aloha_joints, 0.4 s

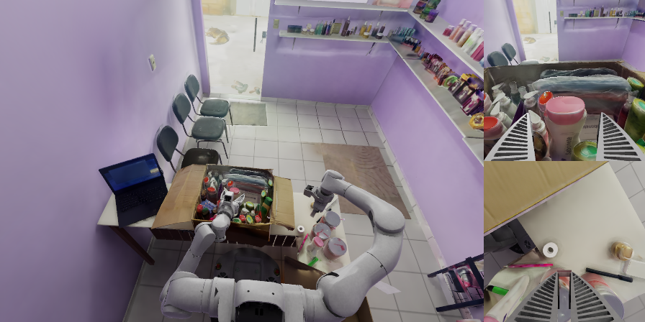R joints 28 -53 -128 -96 50 -60 48, 506 -331 170, -1 -1 -100, 86 -52 -1, 16. L joints 89 21 11 -142 -55 66 48, 563 128 222, 86 -10 -50, -12 -99 0, 103. Camera -105 50 1324, 64 4 -77, 9 -100 2
[1.548, 0.360, 0.189, -2.479, -0.962, 1.146, 0.832, 0.86, 0.495, -0.927, -2.232, -1.670, 0.867, -1.055, 0.845, 0.13]

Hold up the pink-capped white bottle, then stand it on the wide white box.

[1.537, 0.365, 0.199, -2.459, -0.950, 1.131, 0.821, 0.86, 0.571, -0.976, -2.252, -1.720, 0.836, -1.035, 0.893, 0.12]
